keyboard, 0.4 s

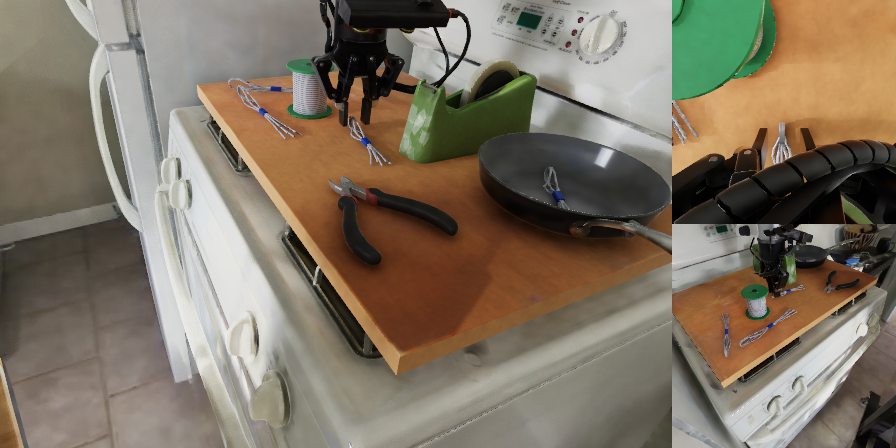R 40 249 668, 0 100 0, 94 0 33, 33. Camera 336, 3 56 83, 100 -5 0

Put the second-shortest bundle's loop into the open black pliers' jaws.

> f11 x1
